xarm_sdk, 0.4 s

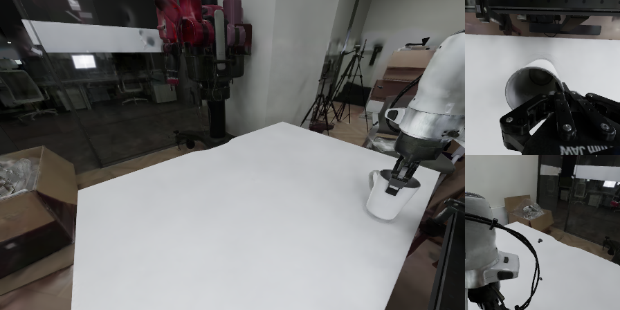R 293 -133 117, -3 -7 -100, -4 100 -7, 6. Camera 292 400 426, 68 -53 -51, -62 -78 -1
arm.set_servo_cartesian([292.9, -133.3, 116.5, -175.9, -1.9, -178.1])
arm.set_gripper_position(55)

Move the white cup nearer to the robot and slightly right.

arm.set_servo_cartesian([293.8, -133.0, 105.6, -175.5, -0.8, -178.6])
arm.set_gripper_position(0)
